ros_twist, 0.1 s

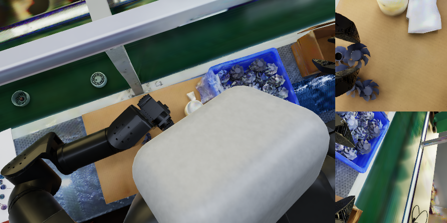R 267 -548 198, 69 41 -59, 49 -87 -2, 92. L 240 45 53, 0 1 -100, -40 92 1, 49. Camera 144 38 847, 14 -5 -99, -34 -94 0

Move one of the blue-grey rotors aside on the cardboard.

right_twist: {linear: {x: 0.000, y: 0.000, z: 0.000}, angular: {x: 0.00, y: 0.00, z: 0.00}}
right_gripper: {position: 0.092}
left_twist: {linear: {x: 0.004, y: 0.002, z: 0.001}, angular: {x: 0.03, y: -0.03, z: -0.01}}
left_gripper: {position: 0.046}
